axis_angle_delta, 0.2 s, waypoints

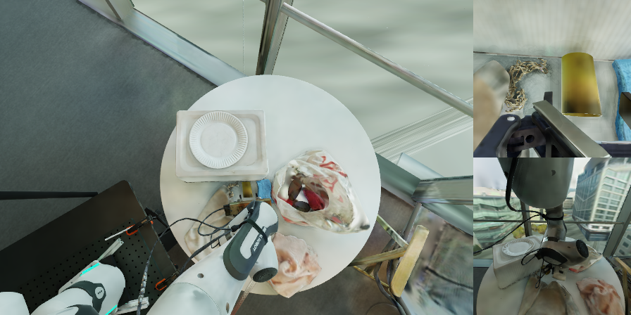R 589 20 66, 22 53 -82, 92 -40 -1, 59. Camera 556 61 912, 8 15 -99, 87 -49 0

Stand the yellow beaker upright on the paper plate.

position: 0.2 0.2 0.1; rotation: -0.49 -0.85 -0.18 0.1; gripper: 5.9
